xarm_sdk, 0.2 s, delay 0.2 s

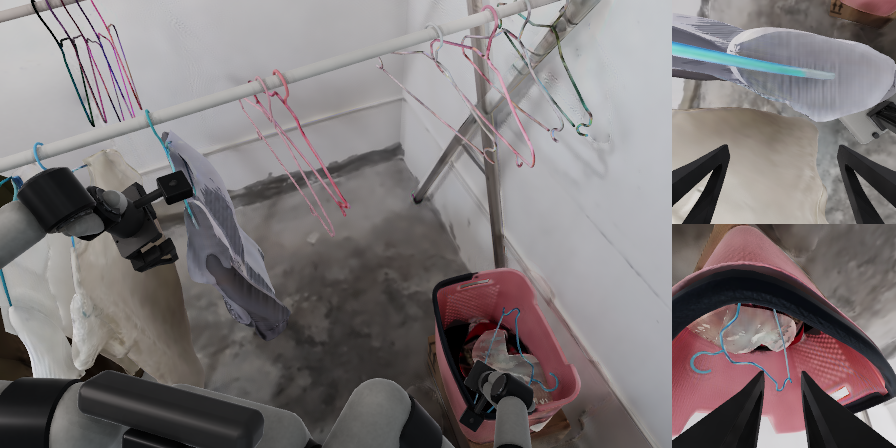R 383 -351 588, 37 6 -93, 30 94 18, 29. L 283 248 1165, 33 -1 -94, -65 -73 -22, 89. Camera -64 -236 1779, 56 25 -79, 28 -95 -11
right.set_servo_cartesian([383.0, -350.8, 588.1, 169.0, 19.3, 158.5])
right.set_gripper_position(278)
left.set_servo_cartesian([283.0, 248.4, 1165.1, -167.0, -14.3, -44.7])
left.set_gripper_position(839)

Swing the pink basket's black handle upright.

right.set_servo_cartesian([351.2, -327.9, 619.1, 174.4, 16.2, 145.4])
right.set_gripper_position(283)
left.set_servo_cartesian([283.1, 248.4, 1165.3, -167.0, -14.3, -44.7])
